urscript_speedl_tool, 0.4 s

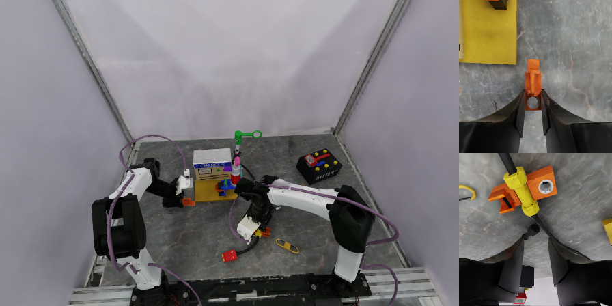R 122 821 385, 2 100 2, -83 1 56, 37. L -207 799 429, 66 75 8, 13 -1 -99, 24. Camera 893, -1 76 66, 100 2 0

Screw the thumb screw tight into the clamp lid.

speedl(in_tool([-0.046, 0.000, 0.048, 0.04, -0.10, 0.78]), a=5) # right
rq_move(144) # right
speedl(in_tool([0.000, 0.000, 0.000, 0.00, 0.00, 0.00]), a=5) # left
rq_move(255) # left
